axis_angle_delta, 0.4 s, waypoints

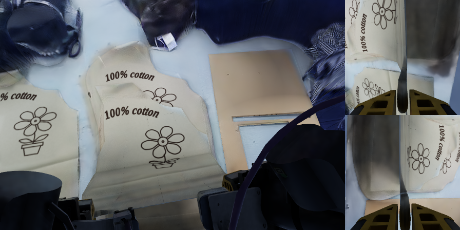R 184 -67 311, 39 41 -82, 89 5 45, 9. L 175 162 303, 45 -17 -88, -89 -4 -45, 9. Camera 108 37 702, 51 -7 -86, -13 -99 0

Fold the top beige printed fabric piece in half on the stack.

right position: 5.1 0.4 5.0; rotation: 0.09 -0.97 0.23 5.4; gripper: 0.5
left position: 5.1 0.4 4.0; rotation: -0.04 -0.99 0.16 5.6; gripper: 0.6
